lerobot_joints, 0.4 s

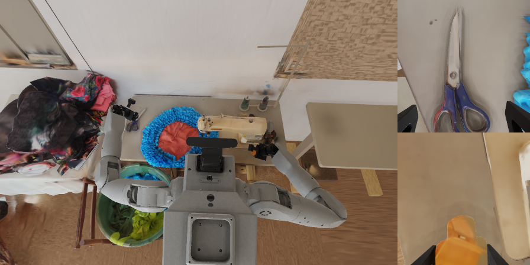R joints 14 -64 16 110 5 -24 47, 413 -352 50, 26 30 -92, 95 -22 20, 43. L joints 17 47 -9 -73 3 48 51, 659 516 118, 43 -20 -88, -44 -90 -1, 76. Camera -185 41 1474, 47 0 -88, 2 -100 1
{"right_j1.pos": 14.3, "right_j2.pos": -63.9, "right_j3.pos": 15.7, "right_j4.pos": 110.2, "right_j5.pos": 4.6, "right_j6.pos": -24.0, "right_j7.pos": 47.0, "right_grip.pos": 48, "left_j1.pos": 17.3, "left_j2.pos": 46.7, "left_j3.pos": -8.8, "left_j4.pos": -73.2, "left_j5.pos": 2.9, "left_j6.pos": 48.0, "left_j7.pos": 51.3, "left_grip.pos": 85}

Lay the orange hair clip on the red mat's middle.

{"right_j1.pos": 7.9, "right_j2.pos": -59.3, "right_j3.pos": 22.8, "right_j4.pos": 118.8, "right_j5.pos": 10.3, "right_j6.pos": -32.6, "right_j7.pos": 48.5, "right_grip.pos": 0, "left_j1.pos": 17.3, "left_j2.pos": 46.7, "left_j3.pos": -8.8, "left_j4.pos": -73.2, "left_j5.pos": 2.9, "left_j6.pos": 48.0, "left_j7.pos": 51.3, "left_grip.pos": 86}
